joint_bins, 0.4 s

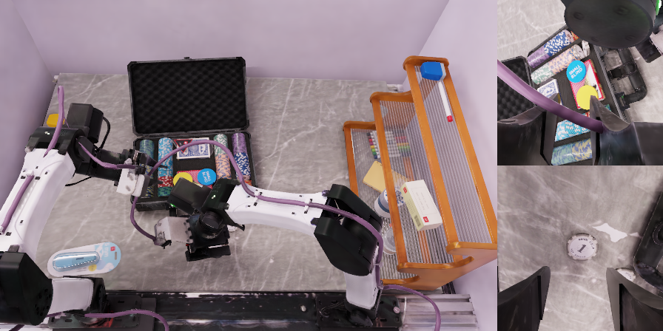R joints 65 110 80 -48 -10 -38, 150 42 59, -7 26 -96, 97 25 0, 54. L joints -5 76 67 -69 60 111, 247 154 225, 5 -88 -47, -82 23 -52, 29. Camera -166 1 953, 52 -5 -86, -1 -100 5

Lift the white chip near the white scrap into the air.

128 129 123 135 128 128 161 129 130 128 127 129 128 89
